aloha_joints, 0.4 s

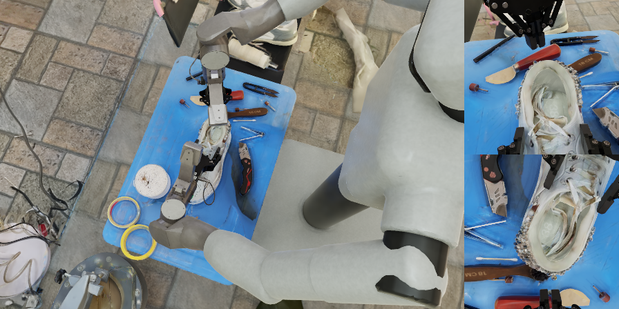R joints 49 30 -76 -73 -17 16 69, 412 -116 131, -5 14 -99, 93 36 1, 3. L joints -35 12 56 -27 -15 -31 -61, 405 -1 95, -5 -89 -46, -100 6 0, 59. Camera 227 312 1221, 9 -27 -96, -95 -31 0
[-0.616, 0.203, 0.986, -0.466, -0.270, -0.533, -1.065, 0.84, 0.857, 0.521, -1.319, -1.269, -0.297, 0.287, 1.202, 0.04]

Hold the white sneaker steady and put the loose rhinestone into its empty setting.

[-0.616, 0.203, 0.986, -0.466, -0.270, -0.533, -1.065, 0.77, 0.902, 0.491, -1.397, -1.208, -0.236, 0.274, 1.155, 0.00]
